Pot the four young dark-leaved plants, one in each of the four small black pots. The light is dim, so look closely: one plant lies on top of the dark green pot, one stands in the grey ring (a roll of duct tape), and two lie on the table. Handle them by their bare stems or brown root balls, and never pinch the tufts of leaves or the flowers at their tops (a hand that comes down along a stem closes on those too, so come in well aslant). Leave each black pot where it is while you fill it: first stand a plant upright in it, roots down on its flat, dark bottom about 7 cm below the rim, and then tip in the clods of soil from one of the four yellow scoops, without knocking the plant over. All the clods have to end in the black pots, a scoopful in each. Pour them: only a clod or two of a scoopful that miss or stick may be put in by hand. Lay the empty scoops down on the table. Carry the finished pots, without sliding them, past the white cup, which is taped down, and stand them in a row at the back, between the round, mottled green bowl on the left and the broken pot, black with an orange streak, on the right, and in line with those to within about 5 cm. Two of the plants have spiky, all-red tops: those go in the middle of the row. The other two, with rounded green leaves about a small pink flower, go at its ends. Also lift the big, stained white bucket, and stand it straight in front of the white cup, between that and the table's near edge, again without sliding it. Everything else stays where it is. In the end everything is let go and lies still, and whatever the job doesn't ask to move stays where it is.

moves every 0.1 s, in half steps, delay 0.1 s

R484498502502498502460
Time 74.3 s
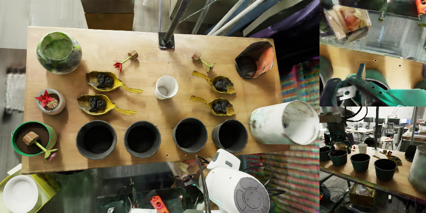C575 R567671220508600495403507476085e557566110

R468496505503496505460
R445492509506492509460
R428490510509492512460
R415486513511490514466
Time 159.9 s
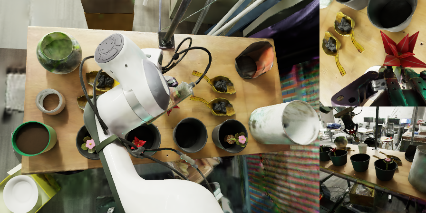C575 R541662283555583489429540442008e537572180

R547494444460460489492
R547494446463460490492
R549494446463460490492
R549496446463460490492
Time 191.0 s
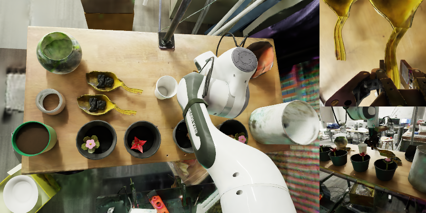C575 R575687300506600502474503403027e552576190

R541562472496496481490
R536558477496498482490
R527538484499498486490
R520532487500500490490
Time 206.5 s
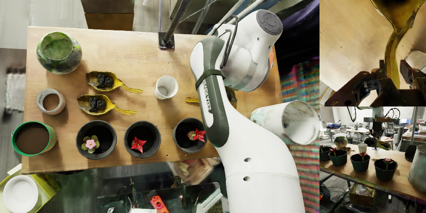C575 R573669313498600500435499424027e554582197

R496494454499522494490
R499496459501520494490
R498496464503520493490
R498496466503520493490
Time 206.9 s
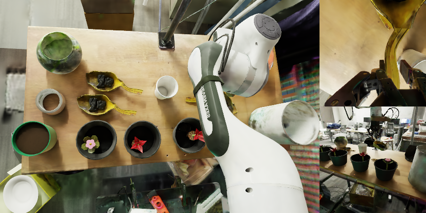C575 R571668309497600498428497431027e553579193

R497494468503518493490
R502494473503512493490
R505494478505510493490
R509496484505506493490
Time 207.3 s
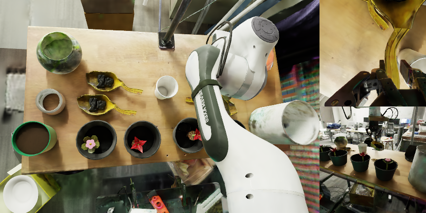C575 R569668307497600498424496435027e553577192

R511496485505506493490
R511496485505506493490
R509496486505506493490
R505498485503504495490
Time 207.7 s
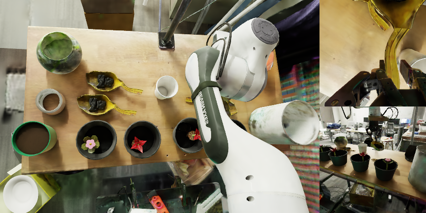C575 R570668306498600499423498436027e553576191

R501500485
R502502489
R503502495
R502504500
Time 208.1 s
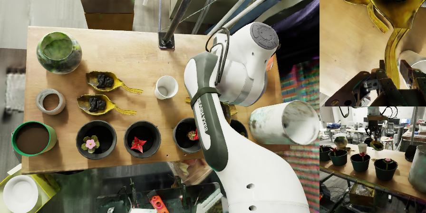C575 R570667304500600500422500437027e552575188

R501502504
R501502506
R499500506
R499500506
R499500506
R499500506
R501500506
R501500506
R501500506
R501500506
R501502504
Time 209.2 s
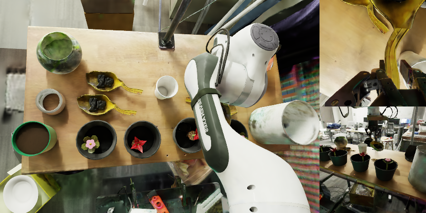C575 R570667304500600500422500437027e552574188

R500504502
hold
hold
hold
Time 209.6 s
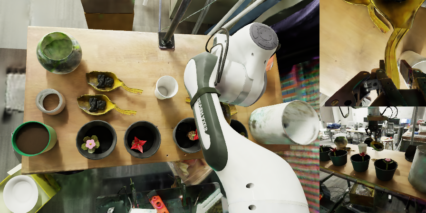C575 R570668305500600500422500437027e552575188

hold
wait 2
R512504489503500505490
R522508479509502510490
R537506463517504523490
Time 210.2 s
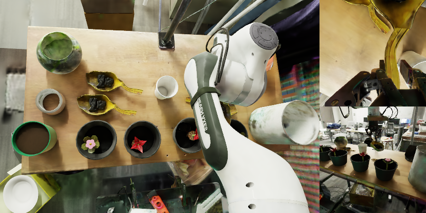C575 R571668305500600501422500438027e553575188

R543502447528504533490
R538476440534502540490
R527452438536500541490
R510442444533498536490
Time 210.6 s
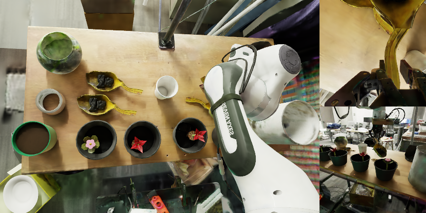C575 R579669302487598512420496440027e557572183

R500442453529498530490
R493452461526498525490
R494462464524498523490
R500466465524500523490
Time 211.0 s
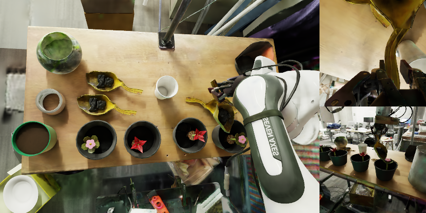C575 R582660298472593524421492439027e561567174

R507468466524500523490
R512466462526500523490
R513464460526500523490
R515464458524500523490
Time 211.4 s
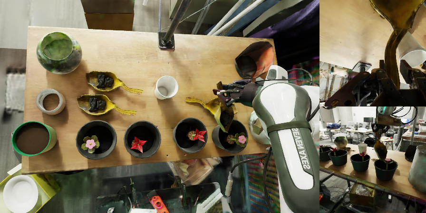C575 R585656296462586534422490438027e563565169

R514462454524500525490
R515460449525498527490
R519460447528498531490
R522460444528498533490
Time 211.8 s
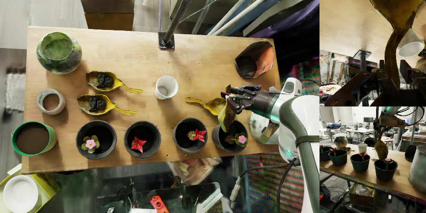C575 R589650292453577543423489437027e564564164

R524460443530498532490
R522466446527498529490
R516472453524498525490
R509476459521500522490
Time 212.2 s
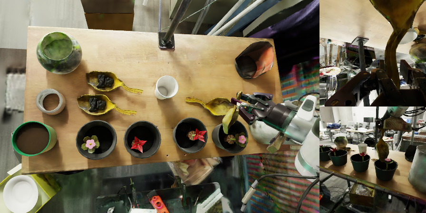C575 R595645286443564552425486435027e567563160

R501482467516500517490
R498484472514500515490
R496486474513500513490
R498486474513500513490
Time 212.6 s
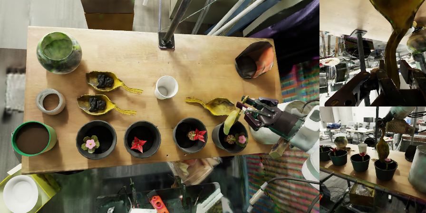C575 R598643283439556556426485434027e568563159

R502486473513500513490
R502486473513500513490
R501490477511500512490
R496494482508500508490
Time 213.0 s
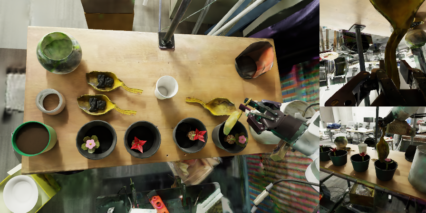C575 R599642281436551558427484433027e568563159

R493496485506500507490
R490498490505500505490
R490498490505500505490
R491498490505500505490
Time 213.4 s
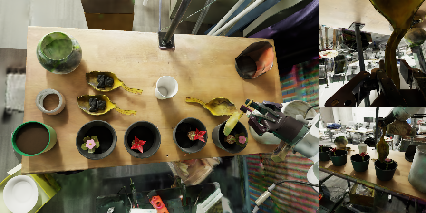C575 R599641280436549558427484433027e569563159

R491500490
R496498491
R496496493
R497494497
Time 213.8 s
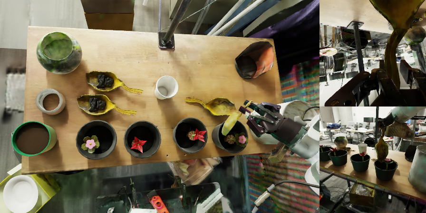C575 R599642280435547559428484433027e569563158

R498494498
hold
hold
hold
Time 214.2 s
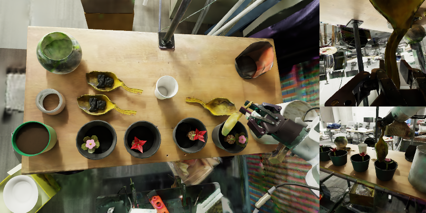C575 R598641279434547559428484433027e568563157

R500504502
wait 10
R494490510
R487478515
R480466537496496491490
R474454557494494483490
R478464575489488470490
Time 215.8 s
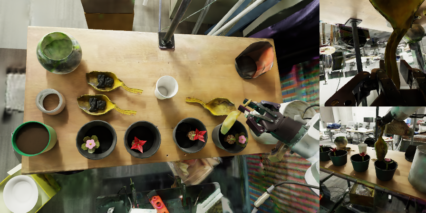C575 R596639281434547558429485432027e568563158

R483480586485482460490
R491512586482478455490
R499540584479478452490
R507566576478478450490
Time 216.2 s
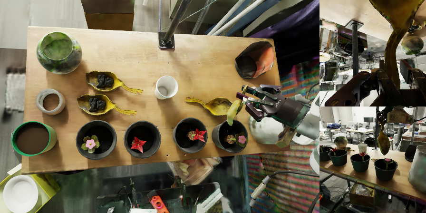C575 R592635291439562549434493426027e567564162

R510580572480478449490
R510586563481478451490
R511588559481478451490
R510588553483478453490
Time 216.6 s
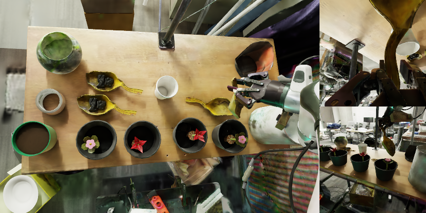C575 R591647298451580535443501418027e565567174

R512588551483478453490
R511588549485480454490
R511588547485480454490
R508588545485480454490
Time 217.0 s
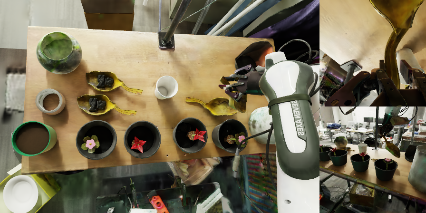C575 R591661303467592522454505411027e562572183

R508588543486480456490
R508588543486480456490
R510590543486480456490
R510590545486480456490
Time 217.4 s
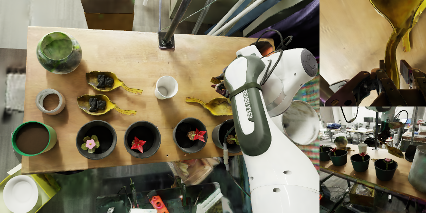C575 R591675307486598511467506406027e559578192

R510590545488480456490
R510584545489482461490
R511580541492484465490
R514572536493488471490
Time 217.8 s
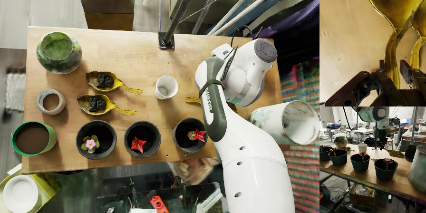C575 R590689311505600503479504402027e554585200

R515564529497492476490
R516542525498496484490
R515536519500500490490
R514530517503502493490
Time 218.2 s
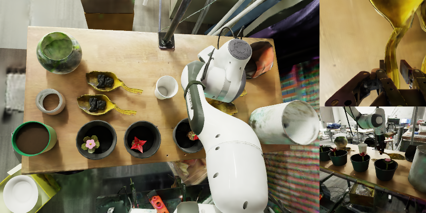C575 R591699313515599500484503401027e551591205

R514528515
R511522514
R509522512
R507520511
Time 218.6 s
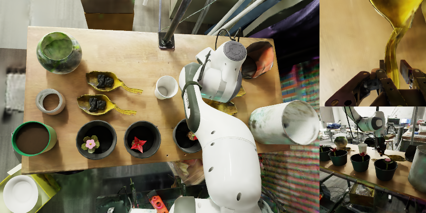C575 R591703314516599500484503401027e551593207

R507520511
R505520511
R505520511
R505520511
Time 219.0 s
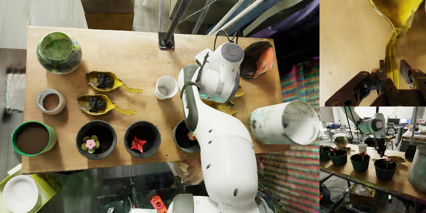C575 R592706314517599500485503401027e551594208

R503514512
R503508512
R501504512
R501502512
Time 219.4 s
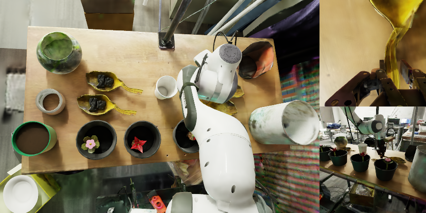C575 R592708314518598500484503401027e550595208

R500502510
R502502508
R501502504
hold
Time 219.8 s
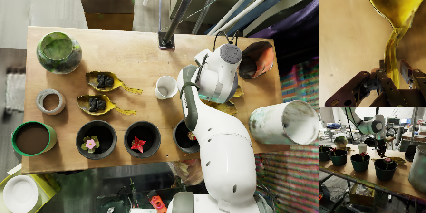C575 R592708315517599502483504401027e551595208

hold
hold
hold
hold
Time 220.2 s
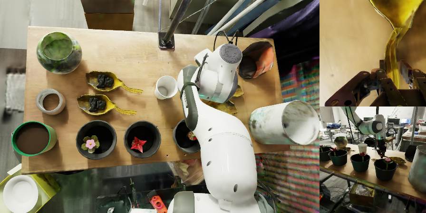C575 R592708315517598502483504401027e551596209

hold
R500500500500500500515
R500500500500500500515
R500500500500500500515
R500500500500500500508
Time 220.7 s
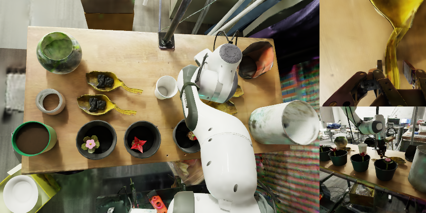C575 R592708315517598502484505401038e551596209

hold
hold
hold
hold
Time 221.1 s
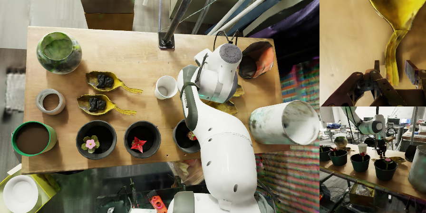C575 R592708315517598502484505401042e551596209

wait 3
R500484498
R498468498
R493442497
R486418493
R469404482
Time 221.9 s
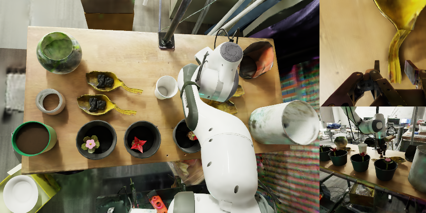C575 R592705317518598503484506401042e551595208

R453400474495502505500
R439404467493504506500
R432412464493504506500
R432418462495504505500
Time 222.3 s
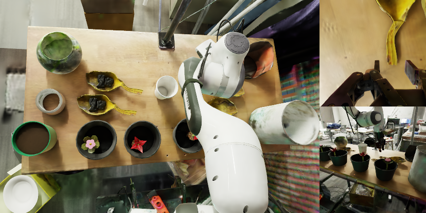C575 R586692317517599503483506402042e551590204

R432422462495504505500
R433424460495504505500
R433424458493504506500
R431426456493504506500
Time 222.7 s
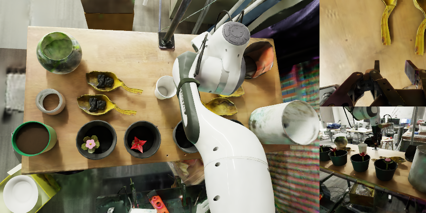C575 R577681316515599503482506402042e548585199

R427428457494504508500
R420434457495504507500
R415442458495504507500
R410456457495504507500
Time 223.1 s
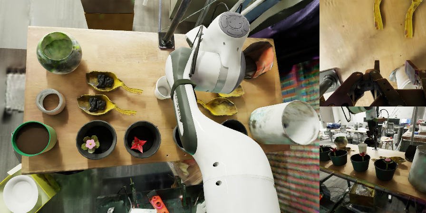C575 R566671314512599503480505402042e547581195

R405468454494504508500
R405484452494504508500
R405496452494504508500
R406508450494506508500
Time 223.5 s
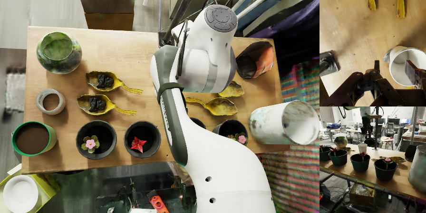C575 R552666312509600503478505403042e544578192

R406516450494506508500
R409522451495506507500
R409526453496504509500
R410532457498504509500
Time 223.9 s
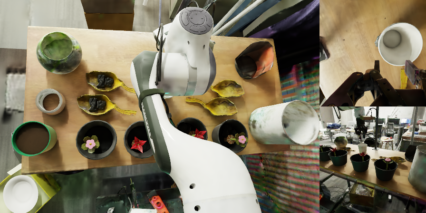C575 R538669309507600501475503403042e541578191

R413538458498504511500
R439528465500504508500
R443528468500504508500
R450526470500504508500
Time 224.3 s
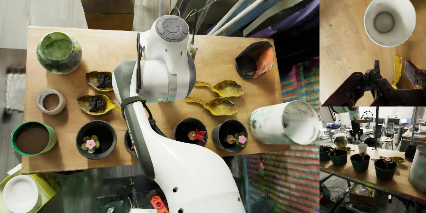C575 R527674306506600500474502404042e539578190

R448528471498504509500
R459520474498502509500
R464520477498502509500
R469520480499502506500
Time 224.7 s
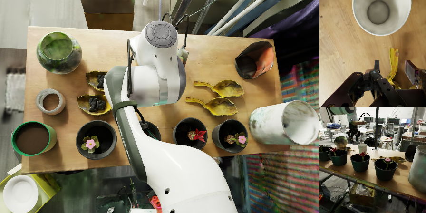C575 R521678304504600500473501404042e538578190

R471522482499504506500
R471522482499502506500
R474520483499502506500
R474518483499502506500
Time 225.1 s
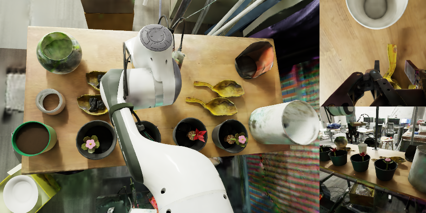C575 R518680303503600500472501404042e537578190

R476518483499502506500
R476516483497502505500
R480514484
R484510485
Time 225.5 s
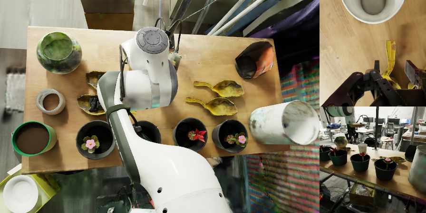C575 R516682303502600500472501404042e536579190

R489508488
R489506488
R490504490
R490504490
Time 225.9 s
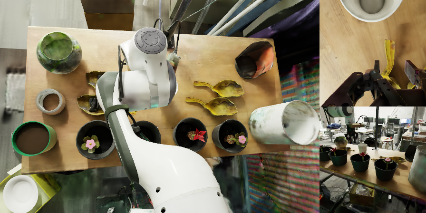C575 R515682302502600500471501404042e536579190

R493504489
R496504491
R498502492
R501500496
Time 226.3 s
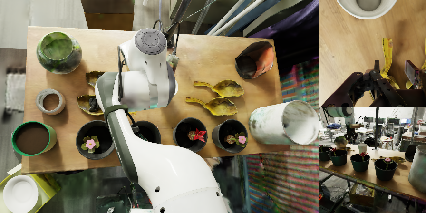C575 R514683301501600499471499404042e536579190

R502498498
R504496499
R504496499
R504496499
R503496497
R502496498
R502496498
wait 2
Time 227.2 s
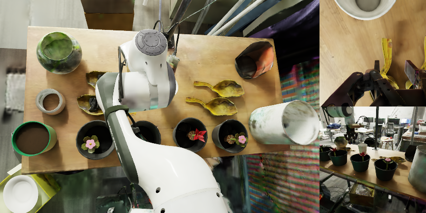C575 R514683301500600499470499404042e536579190

hold
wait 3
R500514500500500500508
R500526500500500500508
R500550502500500500505
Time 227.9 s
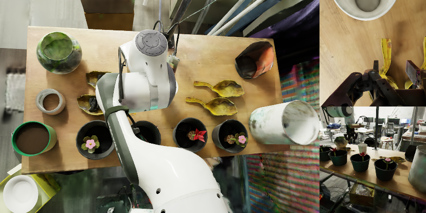C575 R514683301500600499471499404047e536578190

R498568502
R499578504
R497576507
R494562510
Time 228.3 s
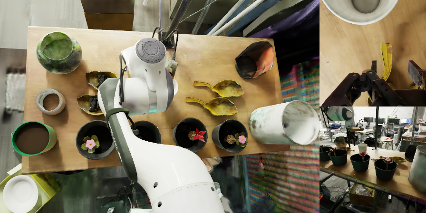C575 R515691300500600499471500404050e535580191

R492550510
R492542510
R492536510
R492532508
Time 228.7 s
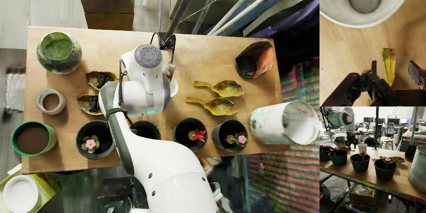C575 R515698300501600499471500404050e534582193

R492530508
R492530508
R492530508
R492532508
